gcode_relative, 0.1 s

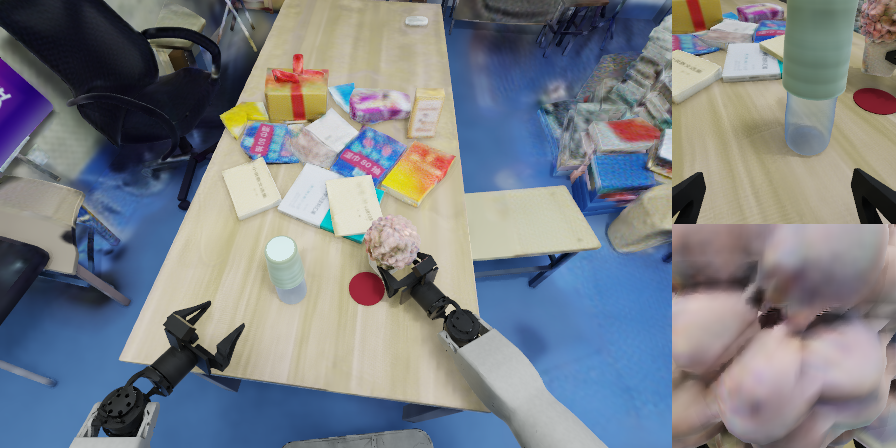R 520 -112 89, 87 49 -9, 49 -87 1, 76. L 398 266 137, 77 -58 -27, -60 -80 -1, 89. Base. Head -5 56. Camera 164 55 799, 55 -5 -83, -9 -100 0

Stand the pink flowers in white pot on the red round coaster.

T1 G91 G1 X-12.2 Y15.1 Z-1.5 A-0.1 B0.0 C-0.3 S35.2
T2 G91 G1 X0.0 Y0.0 Z0.0 A0.0 B0.0 C0.0 S90.0
